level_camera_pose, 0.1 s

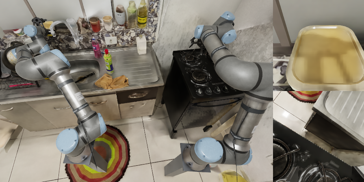R 444 761 876, -35 93 7, -61 -29 74, 88. L -747 790 1140, -12 59 80, 99 0 15, 77. Camera 1159, 1 83 56, 100 -1 0
R611690469465593507439471574088 L313697535488559580599500515077

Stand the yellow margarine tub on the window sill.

L313699536488559580599500515037
